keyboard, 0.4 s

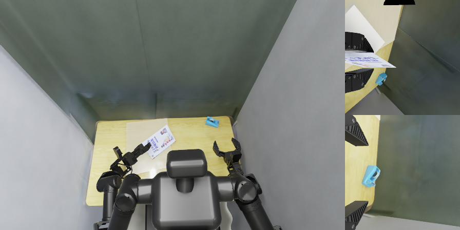R 293 1139 516, -18 24 95, 98 2 18, 108. L -193 1175 495, 66 20 72, 66 -61 -44, 35. Camera 1289, -2 85 52, 100 2 0

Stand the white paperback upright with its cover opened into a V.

L> d18 r10 s21 i15 e4 j4
